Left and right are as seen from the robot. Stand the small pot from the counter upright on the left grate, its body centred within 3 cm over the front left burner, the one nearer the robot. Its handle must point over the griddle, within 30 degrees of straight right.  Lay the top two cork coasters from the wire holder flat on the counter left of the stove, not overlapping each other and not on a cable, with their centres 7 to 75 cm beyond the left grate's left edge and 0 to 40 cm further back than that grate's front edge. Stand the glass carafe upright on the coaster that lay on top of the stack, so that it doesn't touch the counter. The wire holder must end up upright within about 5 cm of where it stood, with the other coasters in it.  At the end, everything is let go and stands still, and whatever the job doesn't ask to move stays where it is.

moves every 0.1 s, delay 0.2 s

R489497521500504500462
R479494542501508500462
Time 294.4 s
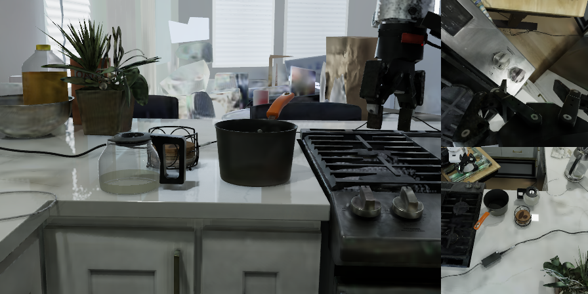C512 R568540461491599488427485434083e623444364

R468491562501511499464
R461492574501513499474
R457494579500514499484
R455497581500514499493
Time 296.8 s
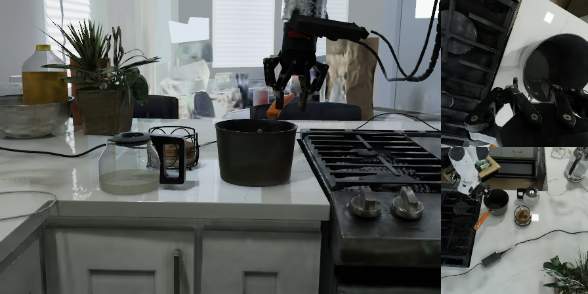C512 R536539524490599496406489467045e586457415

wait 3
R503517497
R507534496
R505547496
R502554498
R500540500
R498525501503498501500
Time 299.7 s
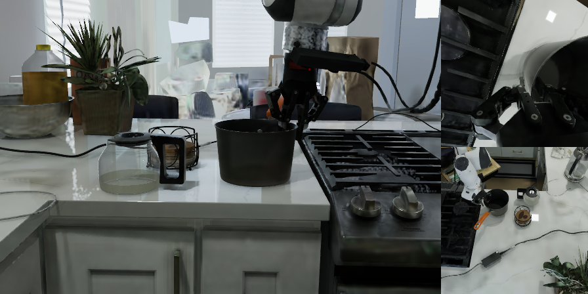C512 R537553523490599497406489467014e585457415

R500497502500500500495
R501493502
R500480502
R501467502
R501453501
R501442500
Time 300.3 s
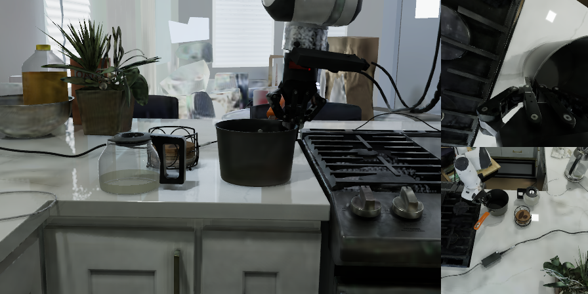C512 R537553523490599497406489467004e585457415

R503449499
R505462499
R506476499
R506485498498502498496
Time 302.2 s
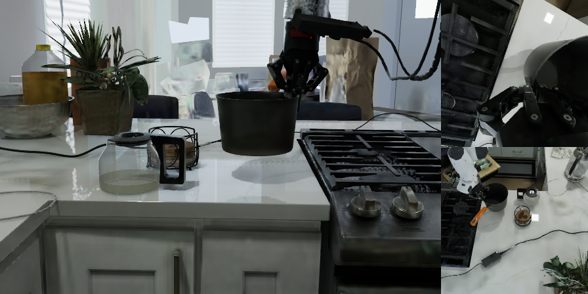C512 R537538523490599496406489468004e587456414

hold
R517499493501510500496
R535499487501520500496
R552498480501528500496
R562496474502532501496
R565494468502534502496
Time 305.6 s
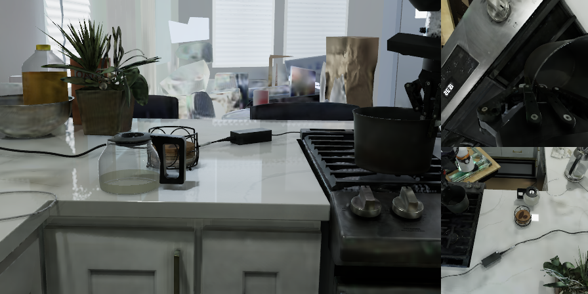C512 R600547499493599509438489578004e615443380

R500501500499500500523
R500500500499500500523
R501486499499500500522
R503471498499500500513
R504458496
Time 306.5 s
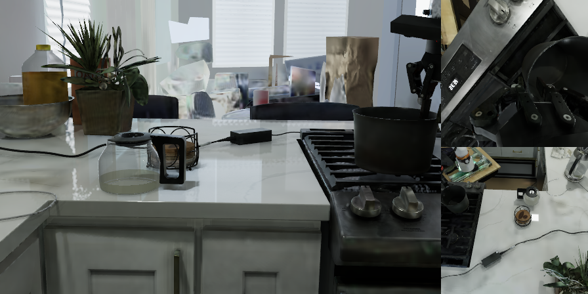C512 R600535499492599510438487577027e617443376

R439481522501486505500
R423495529501482508500
R417503535501480509500
R417506543503480509500
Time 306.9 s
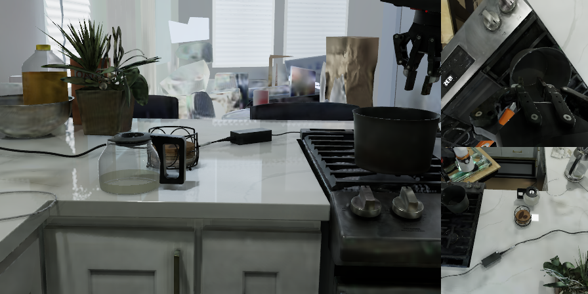C512 R587525502486598513431481570027e616443377

R417507547504480509500
R417507548504479509500
R416506549505479509500
R415507549505479509500
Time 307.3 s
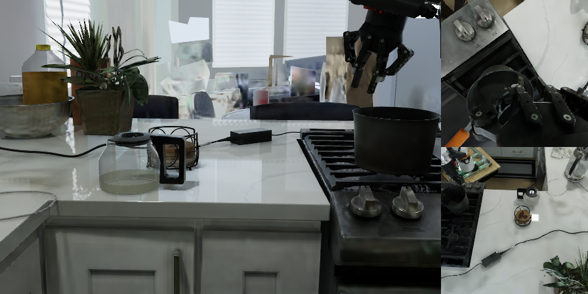C512 R563526510475596512421472554027e609443387

R414508550505479509500
R414513550506478510500
R414517550506477511500
R415524549506475511500
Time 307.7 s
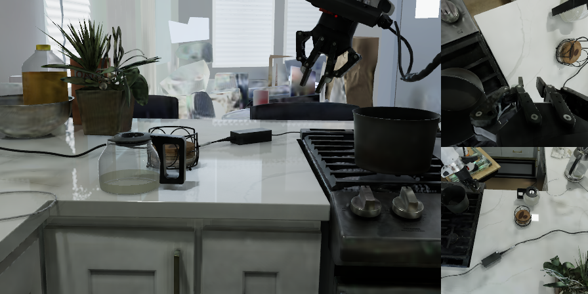C512 R539527520463592511415462535027e598447399

R416530549507474512500
R418536548507473513500
R420541547506472514500
R422545546506471514500
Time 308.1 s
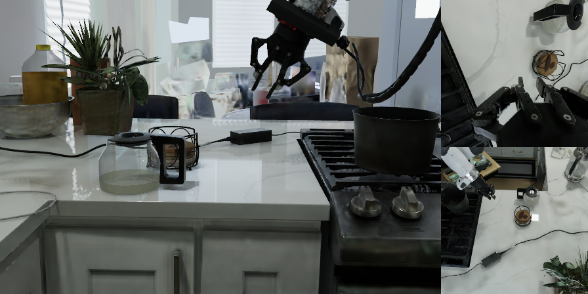C512 R515532529452587507413451511027e587456413

R423546545505470515500
R444534536503478512500
R465522528501486509500
R484510519500493507500
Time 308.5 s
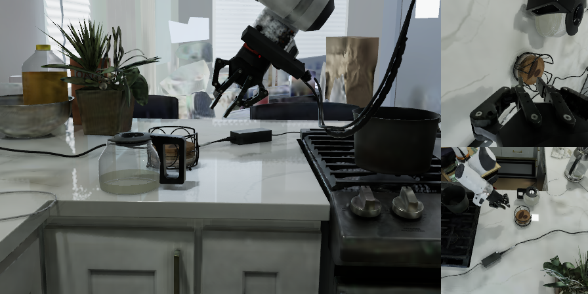C512 R494544538443582499419443486027e578469427

R492500512499495506500
R495497507499496505500
R496499505498497505500
R497502505499498504500
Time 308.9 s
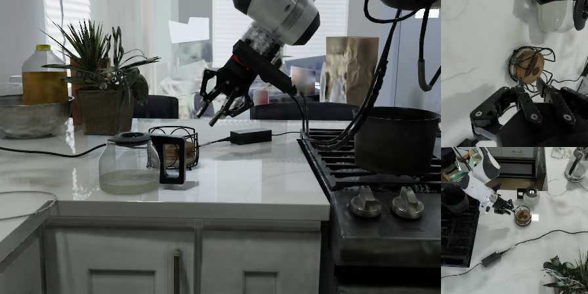C512 R491546541441581497421442482027e576477433

R498503505
R498502503
R498500500
R498498499
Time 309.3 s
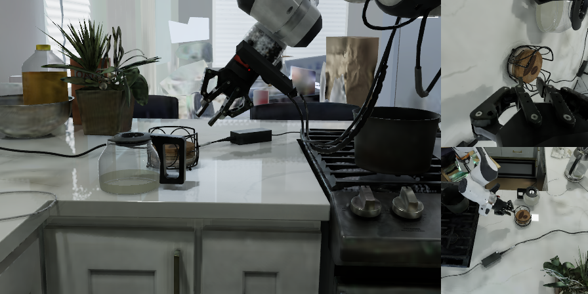C512 R490547543438578495424438481027e576480435

R499498498
R501498498
R501500498
R501500498
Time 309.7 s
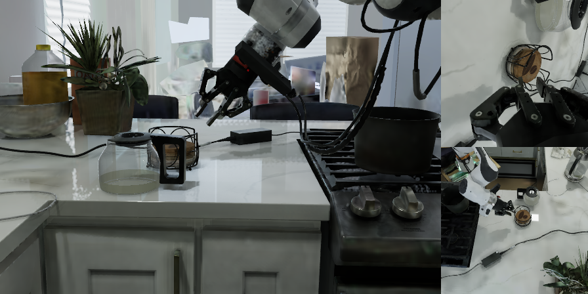C512 R490547543438578495424438480027e576481436

R501500498
R501500498
R501500498
R501500498
R498511498499501499500
R494521498498501499500
R491530498497502499500
R489534500497502499500
R489530503498503499500
R489525506498504500500
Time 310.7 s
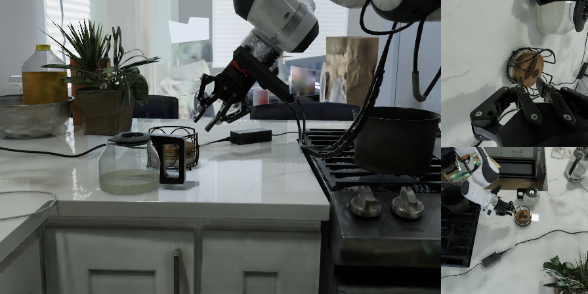C512 R488552541439579492423439481027e575482436

R488520508499504500500
R489516510500504501500
R490514510501503501500
R491511511501503501500
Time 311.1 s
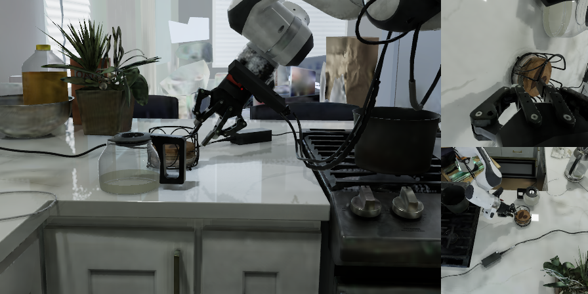C512 R487558539440579490423439483027e574484437

R492509510501503500500
R491508510501503500500
R489508510501503500500
R489508510501503500500
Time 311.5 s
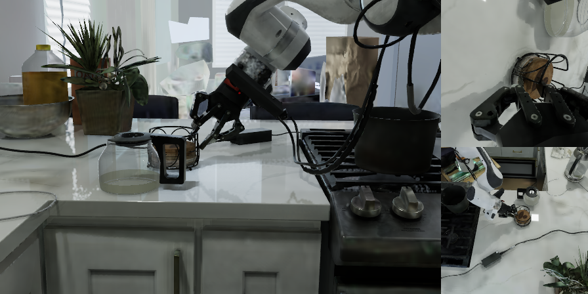C512 R485560539439579490423439484027e573486438

R489508510501503500500
R489509509501503500500
R490510509501503500500
R491510509502503500500
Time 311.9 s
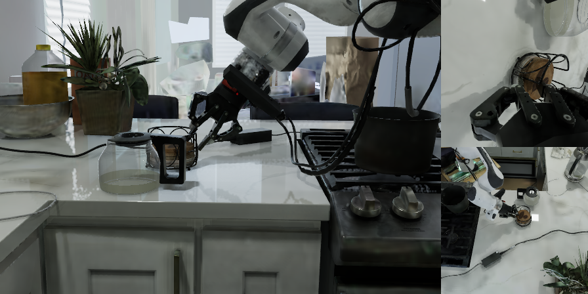C512 R484560540439579490423439484027e573486438

R492510509502503500500
R493509509502503500500
R493509508
R494509508
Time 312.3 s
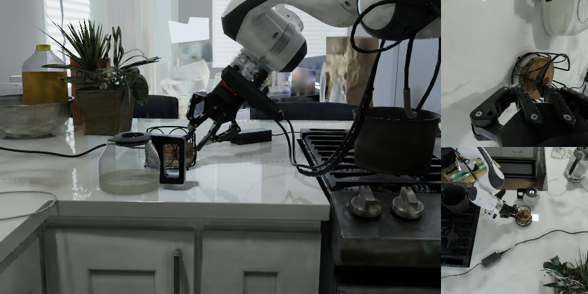C512 R483560540439579491423439484027e572487438

R495507507
R497503506
R499502504
R501502503
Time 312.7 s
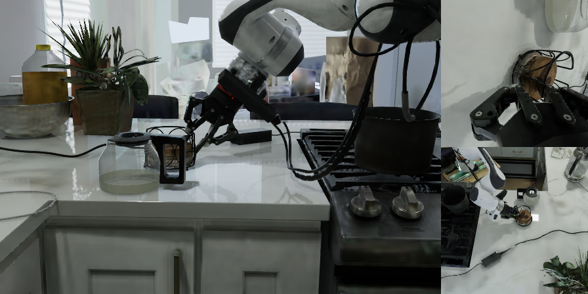C512 R482562541439579493423439485027e572488438

R501502502
R502502501
R502502501
R502502501
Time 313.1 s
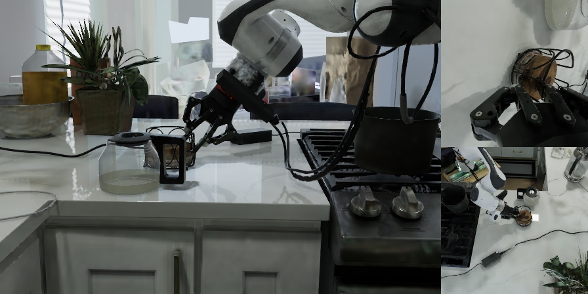C512 R481562542439579493423438485027e572489439

R502502501
R502502501
R502502500
R502502500
R502502500
R504495501
R505489501
R505489501
R504489500
R502489498
R501489497
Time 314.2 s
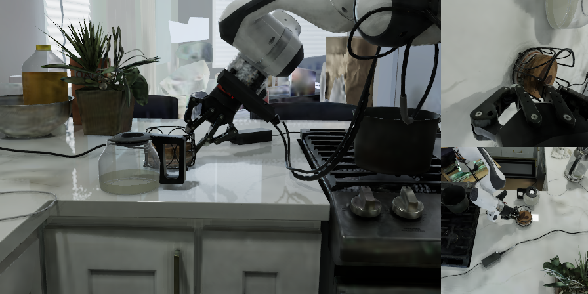C512 R482562543439579494422439486027e572489439

R500489496
R500490496
R500492495
R501495494
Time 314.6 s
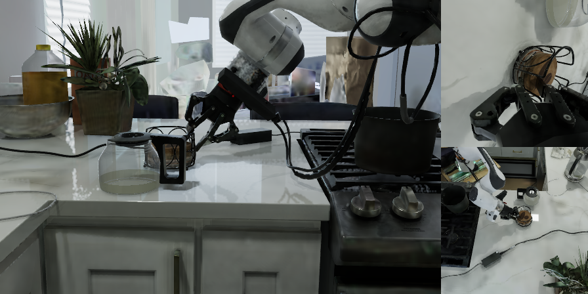C512 R482561543439579494422439485027e572489439

R501498494
R501500495
R502502496
R502502498
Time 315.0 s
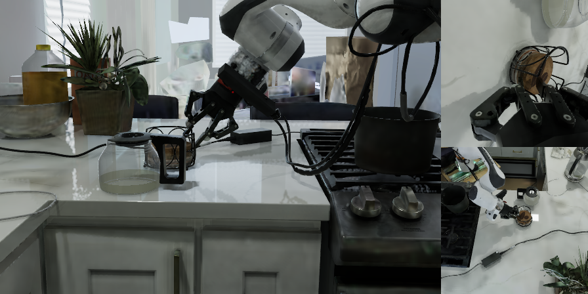C512 R482559542439579494422439485027e572488438

R502502498
R502501499
hold
hold
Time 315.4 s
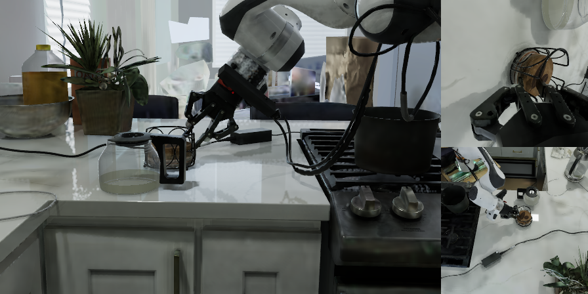C512 R482560542439579493422439485027e572488438

hold
R498503500
R497506500
R496506500
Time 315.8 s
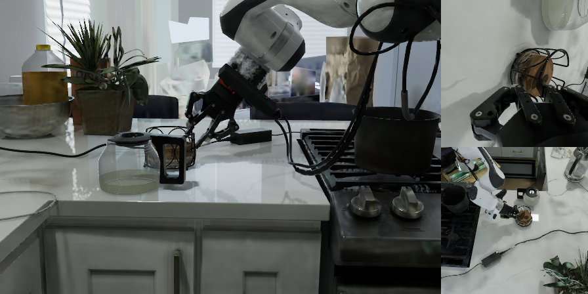C512 R483559542439579493422439485027e572488438

R495506500
R493505501
R491505501
R490505501
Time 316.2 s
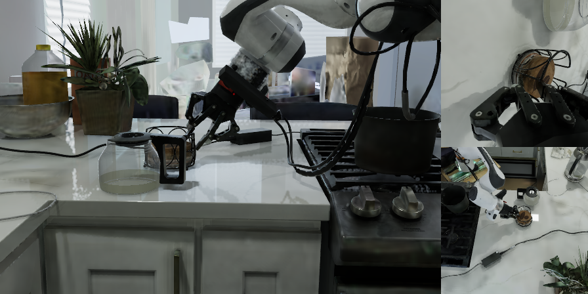C512 R483560541439579492422439486027e572488438

R489505502
R489506502
R490508503
R490509503
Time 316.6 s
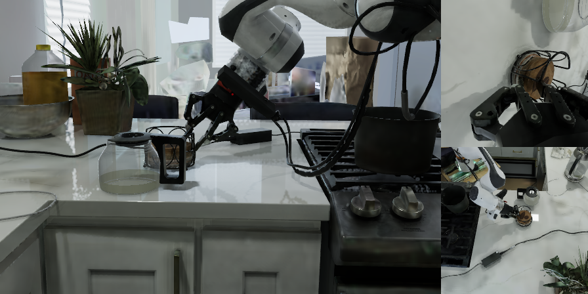C512 R482560541439579492422439485027e572488438

R490509504
R491508505
R491508505
R492507506
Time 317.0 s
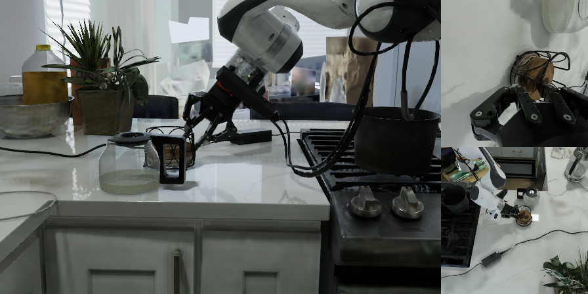C512 R482561540440579492422439485027e572488438

R492507506
R492506506
R493504507
R494502506
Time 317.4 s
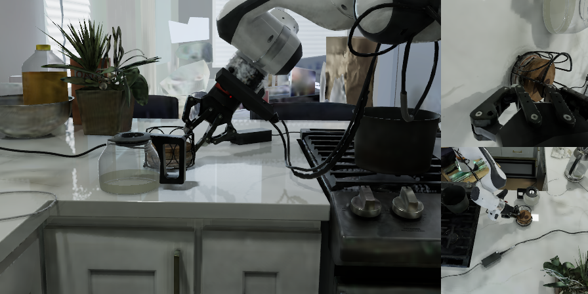C512 R481562540440579492422439485027e571489438

R496502505
R498502503
R500502502
R501502501
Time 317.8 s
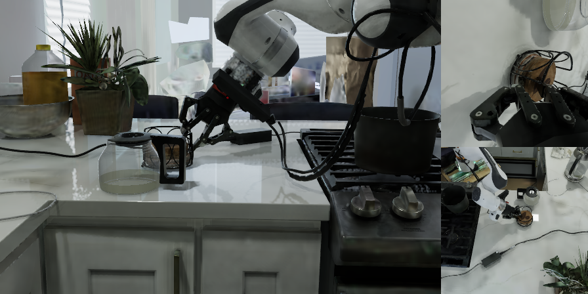C512 R479562541439579493422439485027e571490439

R501502500
R502502500
R502502500
R502502500
R502502500
R502502500
R502502500
R502502500
R502502500499500500473
R502502500499500500473
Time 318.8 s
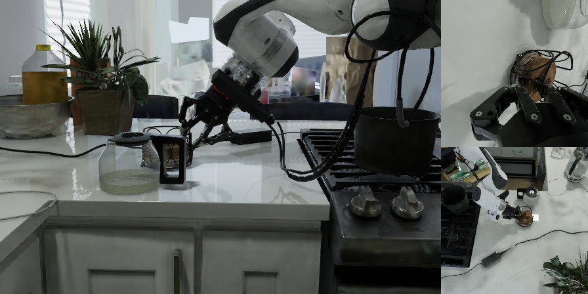C512 R479562541439579493422439485027e571490439

R502502500499500500474
R501502499500499500474
R501502499500499500475
R501502499
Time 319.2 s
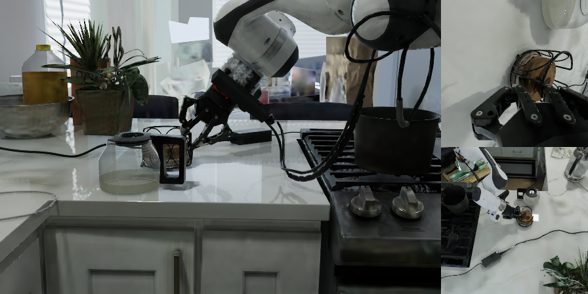C512 R479562542439579493422439486025e571490439

R501496499
R501491499
R501468499
R501446499
R501427496499501500481
R503414492498503499485
R505430490498502499488
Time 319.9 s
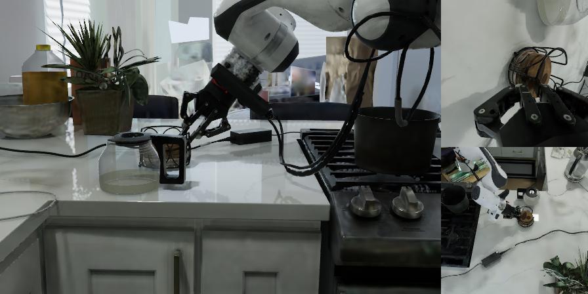C512 R479557543438579495423438486013e571490439

R505450489498501499489
R504471488498499499490
R504485487497498499490
R504488487497498498490
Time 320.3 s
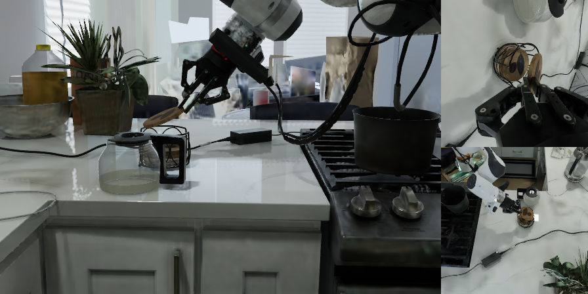C512 R479540544438578498423438489010e572485437

R503488487498498499490
R503487490
R502488492
R503492494
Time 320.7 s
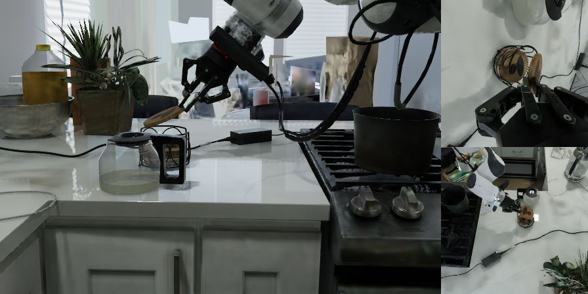C512 R479539543438578496422438489010e573484436

R502498496
R502502498
R501503499
R500503500
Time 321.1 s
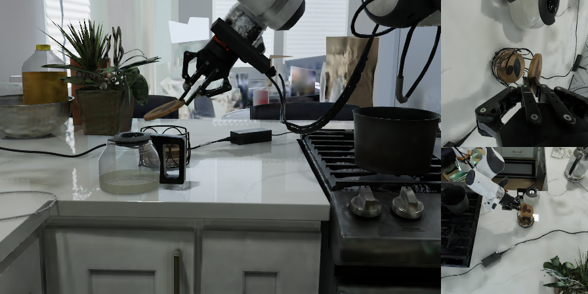C512 R480537541438579495422438489010e573483435

R499501502
R498499502
R498499503
R499499503
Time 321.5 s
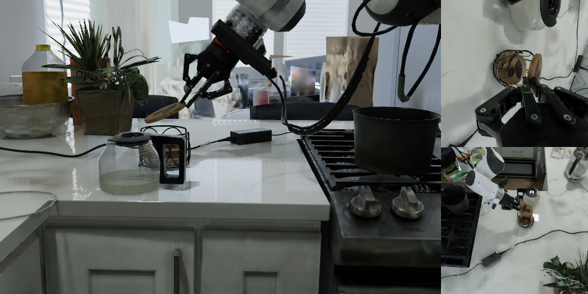C512 R480537540439579495422438489010e573481435

R499499503
R499499503
R499499503
R508499495500500501490
R517499487500500503490
R525499479499499504490
R530498472498499506490
R541497461496500509490
R550498452496500511490
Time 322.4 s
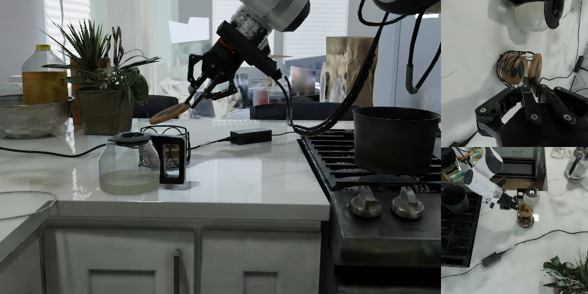C512 R483538539439579496422438488010e575477432

R555503445496500511490
R556507441496500512490
R548518444496500511490
R540528449497500510490
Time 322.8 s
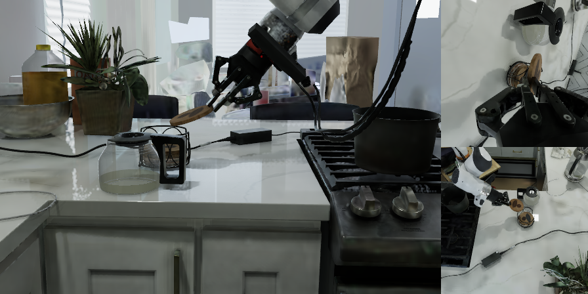C512 R499539528433573492427432489009e583464424

R525540463498501507490
R512548476499501505490
R502550488500502504490
R496549495500502504490
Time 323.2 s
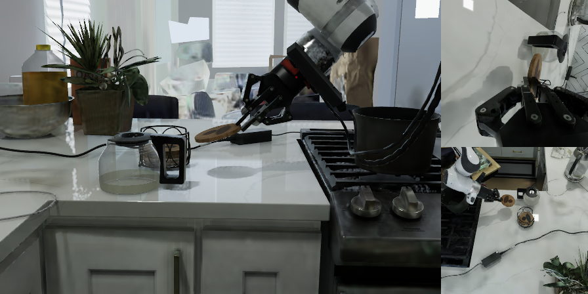C512 R511550516429569489431428491009e589458418

R494540502501502504490
R494531506501501504490
R494517508501501504490
R493507509500502504490
